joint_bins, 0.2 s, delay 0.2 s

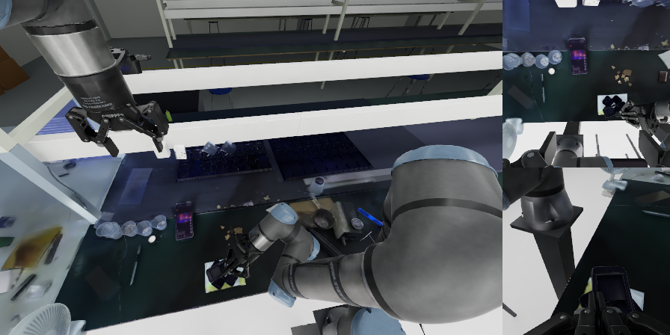R joints -37 -103 -145 10 131 -48, 229 64 66, -28 71 -65, 93 37 0, 6. L joints -88 -84 -61 -125 90 2, 377 190 518, -1 0 -100, -1 -100 0, 88. Camera 54 0 786, 67 -11 -74, -16 -99 0

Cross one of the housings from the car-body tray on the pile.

125 123 144 80 133 79 0 128 128 128 128 128 128 255
